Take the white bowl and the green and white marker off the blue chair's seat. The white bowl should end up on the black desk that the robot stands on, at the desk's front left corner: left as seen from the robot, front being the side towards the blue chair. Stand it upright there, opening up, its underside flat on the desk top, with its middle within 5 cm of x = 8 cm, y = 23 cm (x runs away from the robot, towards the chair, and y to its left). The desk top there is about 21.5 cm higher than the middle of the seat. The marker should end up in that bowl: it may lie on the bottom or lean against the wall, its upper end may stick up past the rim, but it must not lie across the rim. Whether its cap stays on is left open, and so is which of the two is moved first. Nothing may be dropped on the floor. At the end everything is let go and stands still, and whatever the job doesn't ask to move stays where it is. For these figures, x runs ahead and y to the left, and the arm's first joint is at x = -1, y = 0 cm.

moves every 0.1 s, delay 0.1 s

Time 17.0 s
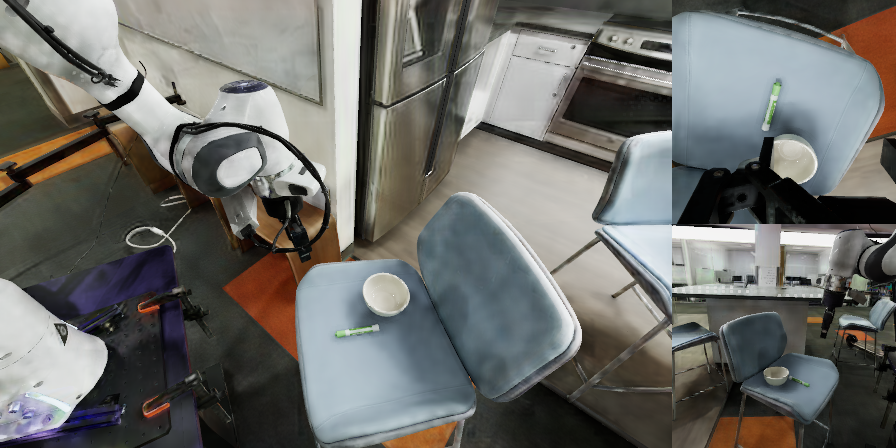C544 R479632366512599498457507590084e406486319

R527538497501505501495
R529541496501506502500
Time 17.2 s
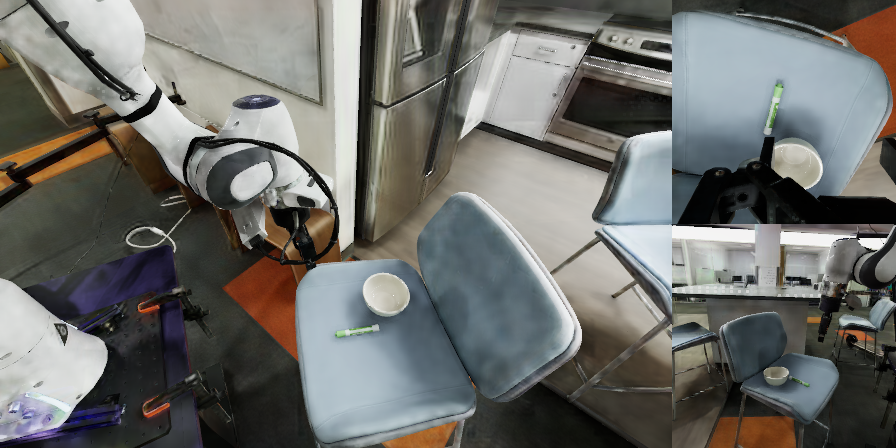C544 R482639364511599498459506591078e413489321

R525533498501505501500
R526536497501504501500
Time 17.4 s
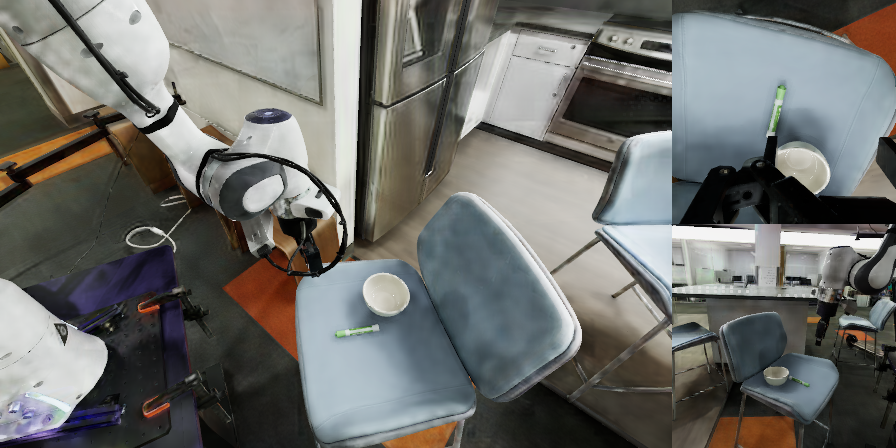C544 R484643364509600498461505592078e417491322

R527538497501505501500
R529542495501505502500
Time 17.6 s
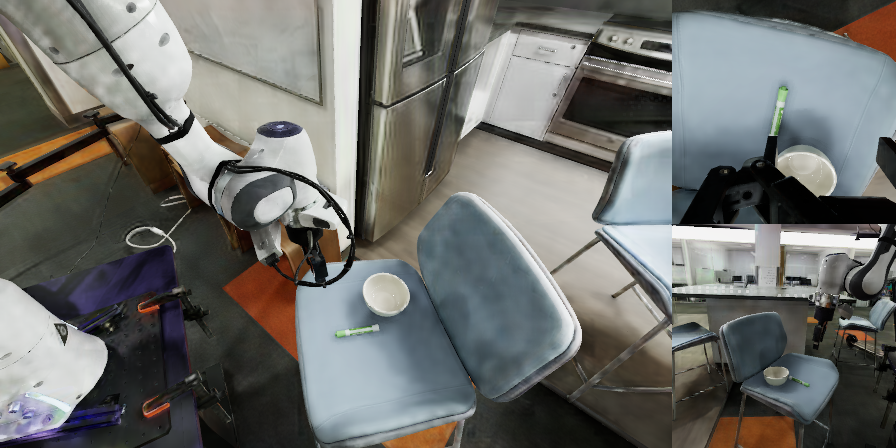C544 R487649363508600498463505593078e423496323

R525534497501504501500
R526536496501504501500
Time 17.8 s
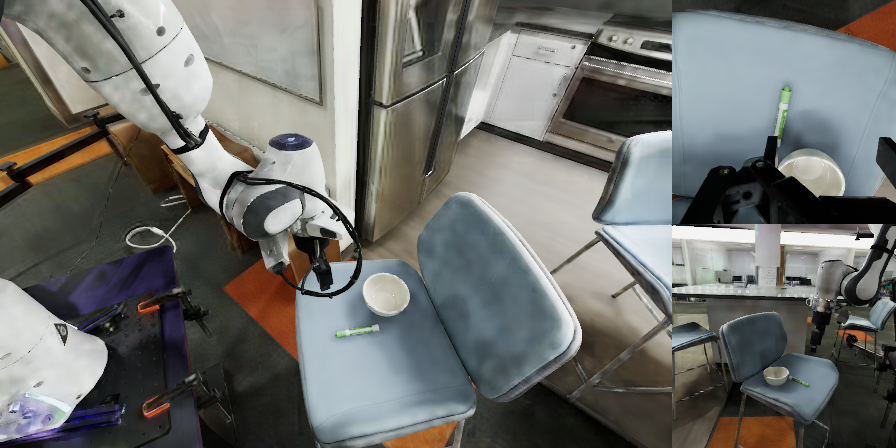C544 R490653362507600498465504593078e427498324

R527538496501505501500
R529542495501505501500
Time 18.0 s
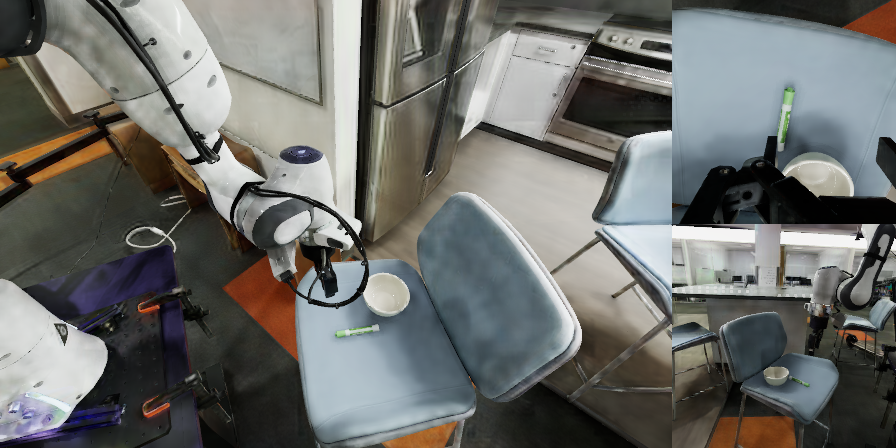C544 R492657361506600498466504594078e431502325

R525534497501505501500
R526537497501505501494
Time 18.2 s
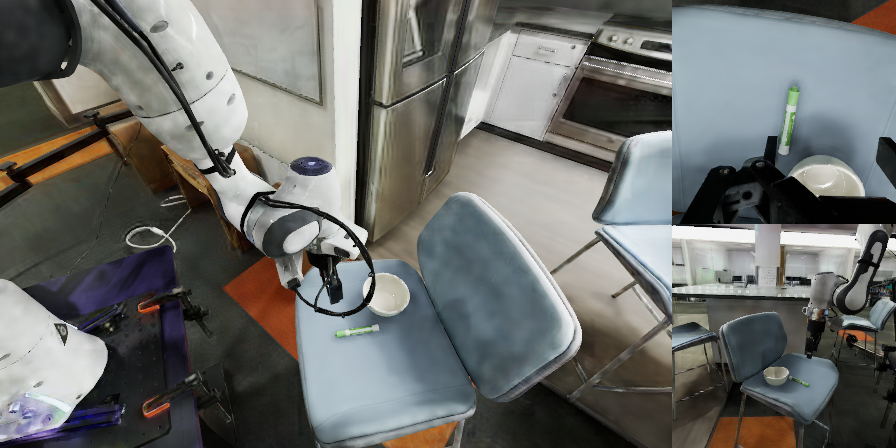C544 R495663360505600498468503595078e435506325

R527539497501506502494
R528541496502506502500
